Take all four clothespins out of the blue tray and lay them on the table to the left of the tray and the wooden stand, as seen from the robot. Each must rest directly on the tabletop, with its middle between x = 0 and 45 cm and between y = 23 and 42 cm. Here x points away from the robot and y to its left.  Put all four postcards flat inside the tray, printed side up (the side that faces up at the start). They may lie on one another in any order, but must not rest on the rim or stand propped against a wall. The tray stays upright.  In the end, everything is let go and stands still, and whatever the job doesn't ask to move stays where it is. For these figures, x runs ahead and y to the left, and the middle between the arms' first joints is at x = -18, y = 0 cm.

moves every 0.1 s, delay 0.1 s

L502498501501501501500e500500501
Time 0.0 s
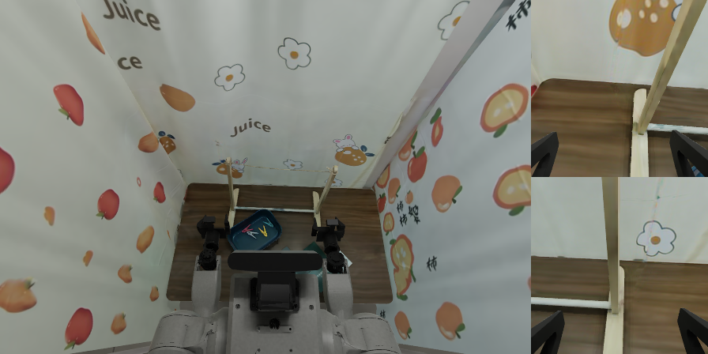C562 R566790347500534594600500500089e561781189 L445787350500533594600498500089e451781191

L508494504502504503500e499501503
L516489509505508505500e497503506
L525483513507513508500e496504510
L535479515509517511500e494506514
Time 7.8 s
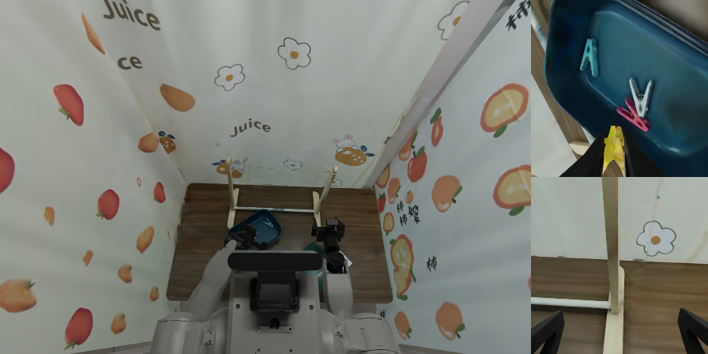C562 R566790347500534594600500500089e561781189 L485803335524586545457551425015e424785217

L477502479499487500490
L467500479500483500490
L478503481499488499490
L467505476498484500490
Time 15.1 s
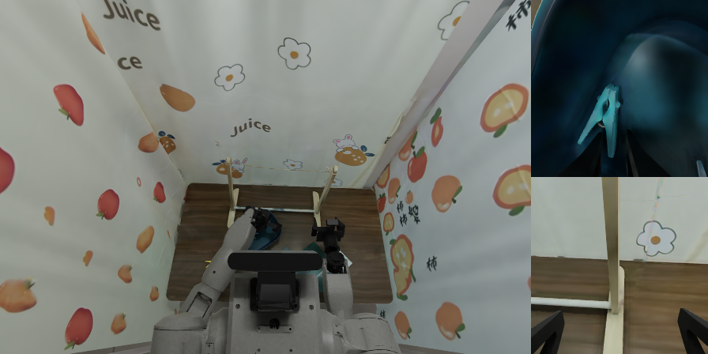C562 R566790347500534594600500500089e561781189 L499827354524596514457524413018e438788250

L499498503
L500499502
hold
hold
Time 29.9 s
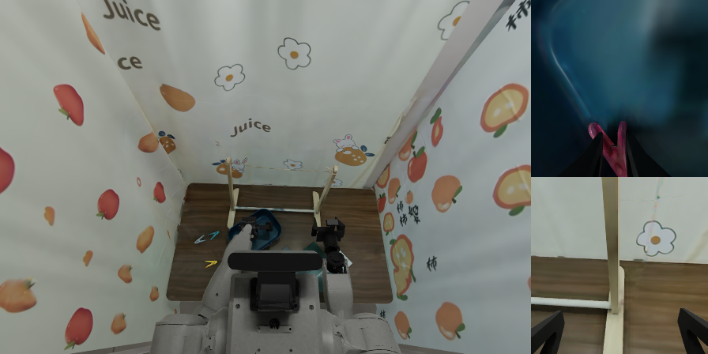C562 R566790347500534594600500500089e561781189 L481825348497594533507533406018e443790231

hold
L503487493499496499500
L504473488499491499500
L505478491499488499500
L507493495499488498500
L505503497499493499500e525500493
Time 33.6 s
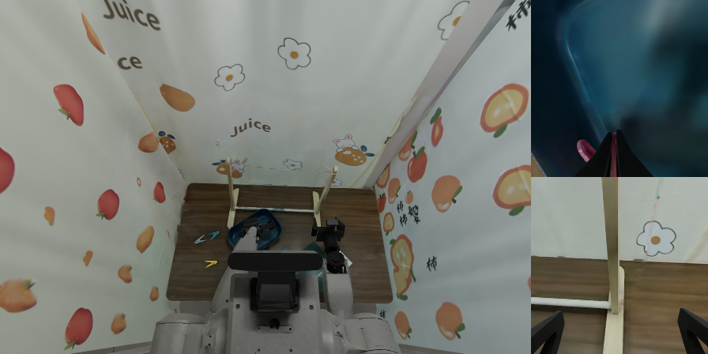C562 R566790347500534594600500500089e561781189 L483818345493593536522536410004e454790224

L450471479511499504497e475493458
L440484472507500503497e471490453
L440496465
L441502460
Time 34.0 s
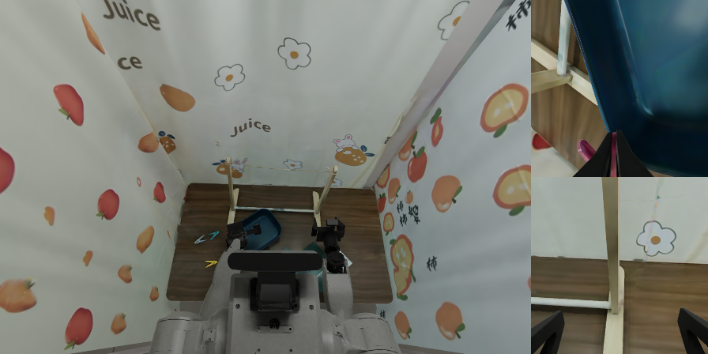C562 R566790347500534594600500500089e561781189 L467806340489587549522550416004e446788212

L441513462497500501497
L444523463494500500497
L450532465492501499497
L450538467491501499497
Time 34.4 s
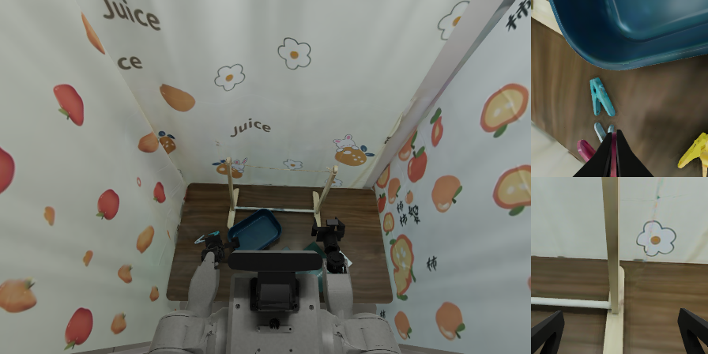C562 R566790347500534594600500500089e561781189 L441811325490589545522546414004e432781194

L461538473490500498497
L470533479490500498497
L486523490492501498497
L495516497494501499497
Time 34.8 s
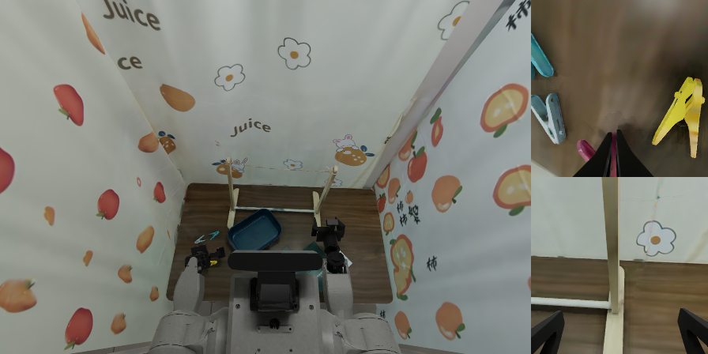C562 R566790347500534594600500500089e561781189 L427826315492594533523534409004e426777189

L499507502
L500501503
hold
hold
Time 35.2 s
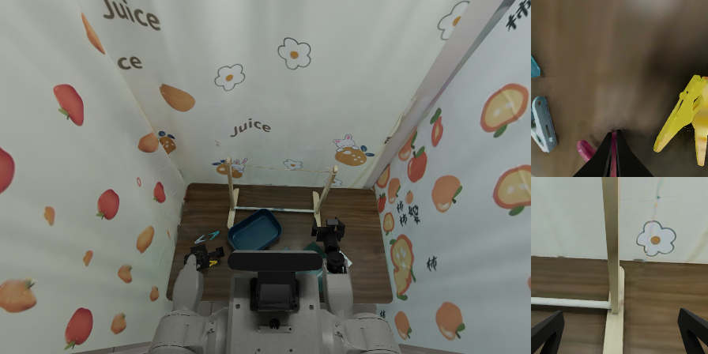C562 R566790347500534594600500500089e561781189 L426828316493595531523531408004e425777190

hold
L501488498505500501516
L500476496510500502516
L497468495513500503513
L494467496513500504500
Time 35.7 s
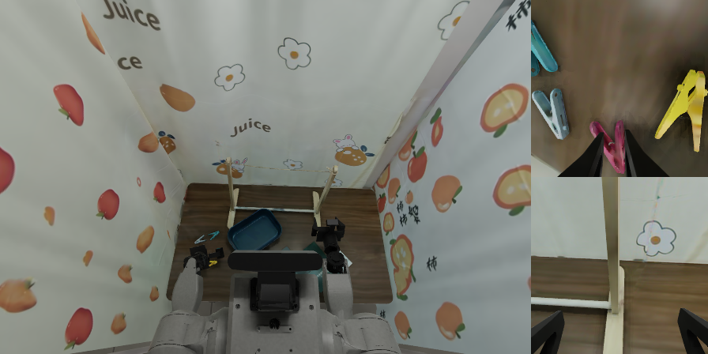C562 R566790347500534594600500500089e561781189 L426822316492592539522539411017e425775186

L492465500513500504500
L490463502514500504500
L493477502509499502500
L498493498
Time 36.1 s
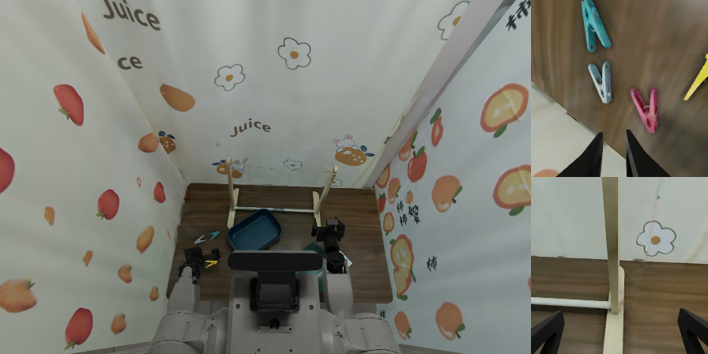C562 R566790347500534594600500500089e561781189 L423810317487583554519555419018e426771179

L501502498
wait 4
R499500500e500500500
R497499499500498498500e500499498
R494499497501496495500e501498496
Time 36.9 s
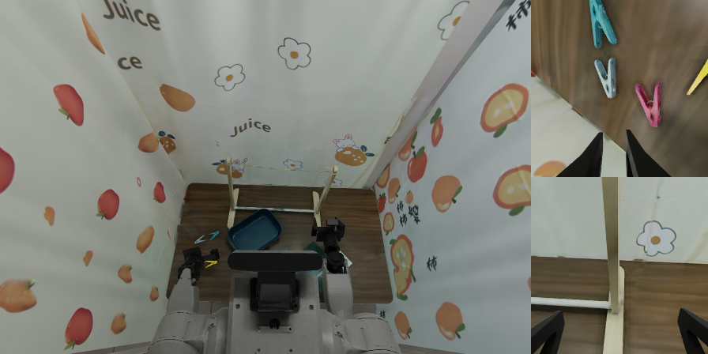C562 R566790347500534594600500501089e561781188 L423807316487582556520558421018e427770177

R489498495501493492500e502497494
R485499492502491490500e502496492
R482501489501489488500e503495489
R480503487500487486500e503494488
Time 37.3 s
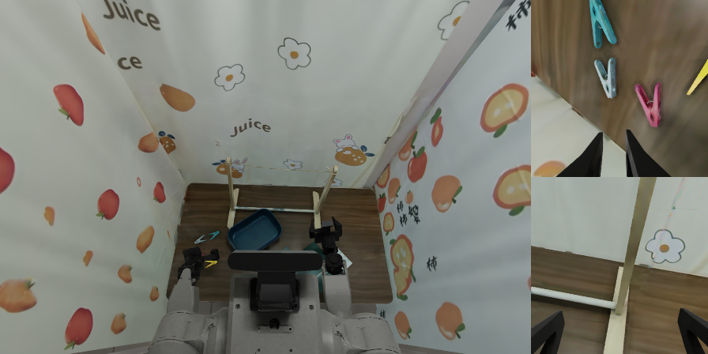C562 R561789346494533594599488510089e561780187 L423807316487582556520557421018e427770177

R477505485500485484500e504494488
R476507482500484483500e504493487
R475511478498483482500e505492485
R475515474496482480500e505491484
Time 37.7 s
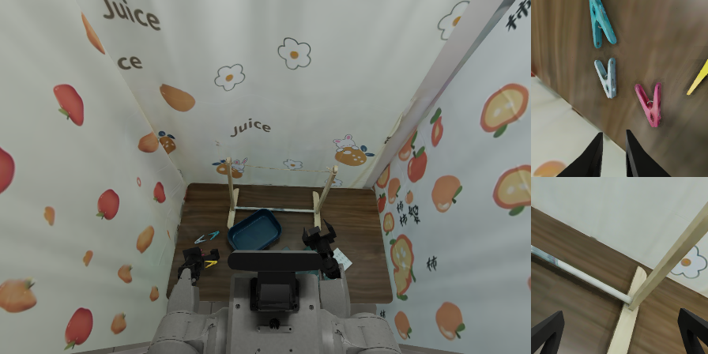C562 R552791340482537591589466531089e562778182 L423807316487582556520557421018e427770177

R477518472495481479500e505491485
R479521469494481478500e504490484
R483524466493481478500e505490484
R487525463491481478500e505489484
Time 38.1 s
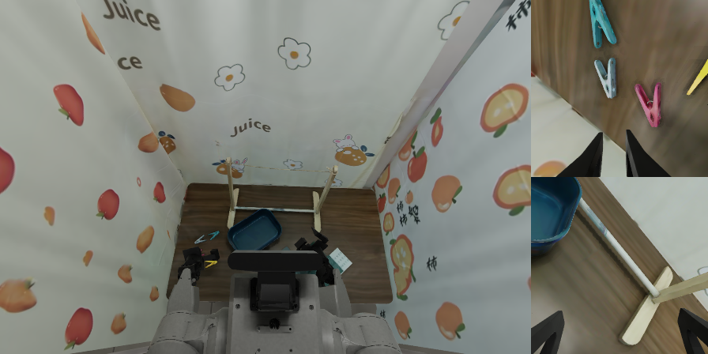C562 R544798331474549583567447552089e563775177 L423807316487582556520557421018e427770177

R493526462490482477500e505489484
R498525462490484477500e505489485
R502524462489485477500e505489485
R507522462489486478500e505489486
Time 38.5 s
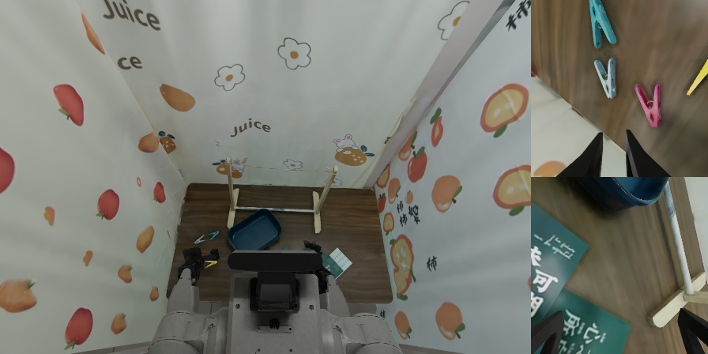C562 R540808317474568568533440573089e564771172 L423807316487582556520557421018e427770177

R512519464489488479500e504490487
R515516466490490480500e504490488
R515513469490491482500e504491489
R515509473491493484500e503492491
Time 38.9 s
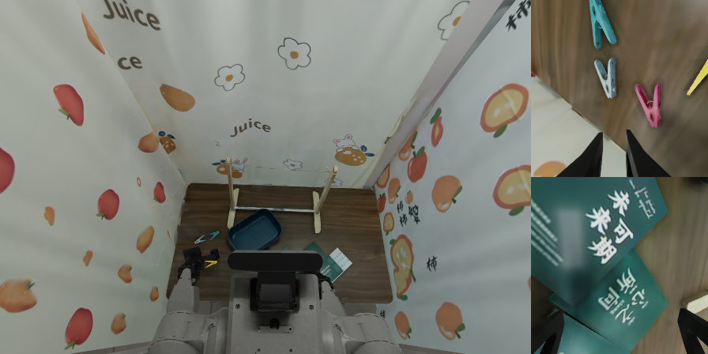C562 R545817301489586550499449586089e566767167 L423807316487582556520557421018e427770177

R514506478493494486500e503493492
R512504482494495489500e503494493
R509503485495497492500e502495495
R506501492498498495500e502497497
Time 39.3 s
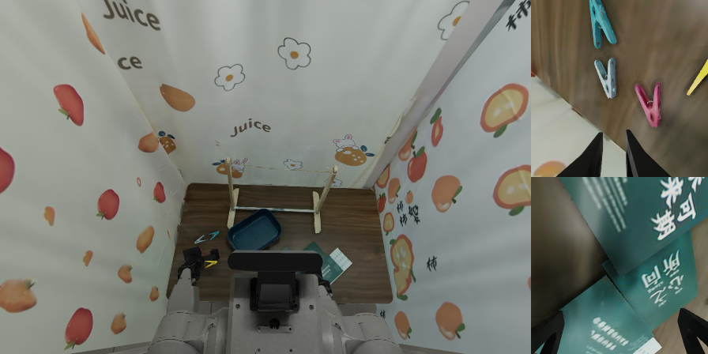C562 R551820293502591541484460590089e567765164 L423807316487582556520557421018e427770177

R502500496e501498498
hold
hold
hold
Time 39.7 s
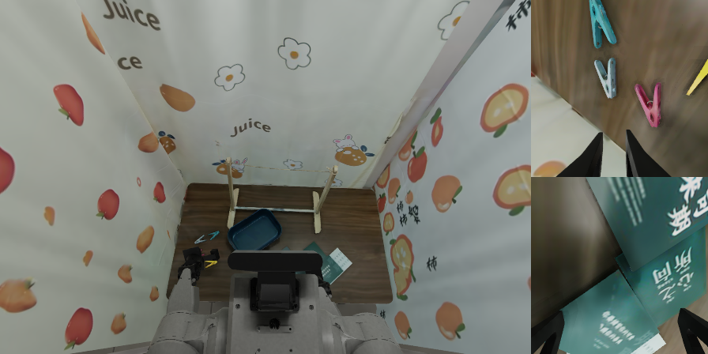C562 R551820291504592540482462591089e567764163 L423807316487582556520557421018e427770177

hold
R500502501500500499476
R500505502500500500476
R500507504500500500486
R500508504
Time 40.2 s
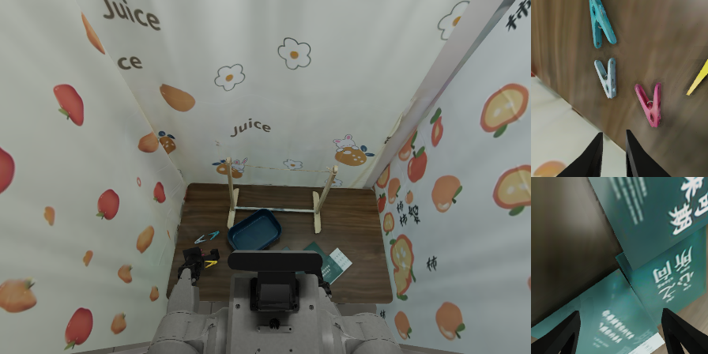C562 R552820291505592540482462591064e567764163 L423807316487582556520557421018e427770177

R500508505e510505508
R499505505e511505507
R500505503
R500506502
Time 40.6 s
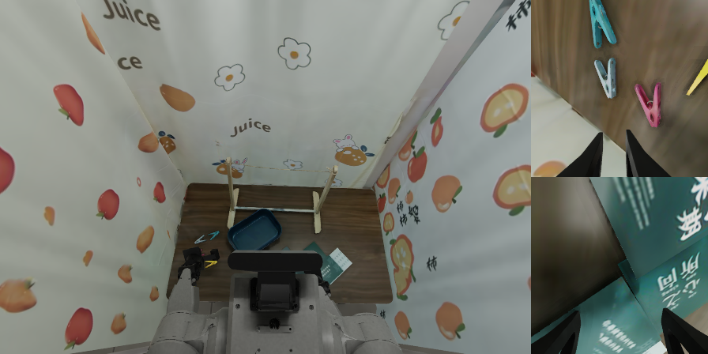C562 R552823292504592539481462590063e570765165 L423807316487582556520557421018e427770177

R499507501
R499508501
R499508502e509503505
R500500500
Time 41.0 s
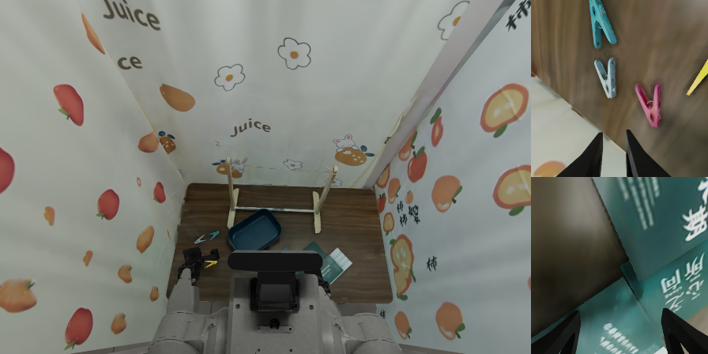C562 R552824293505591540481461590063e571765165 L423807316487582556520557421018e427770177

R500500500500500500500
hold
hold
hold
